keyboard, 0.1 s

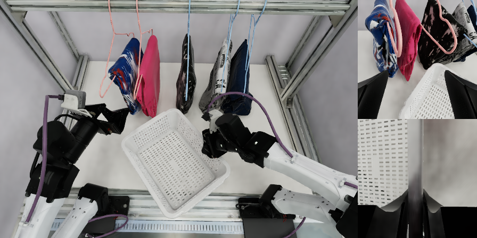R 95 725 301, -53 74 41, 79 26 55, 16. L -204 528 353, 37 3 93, 90 -25 -35, 86. Camera 859, -1 86 51, 100 1 0

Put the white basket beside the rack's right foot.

R> d9 r1 e1 x16
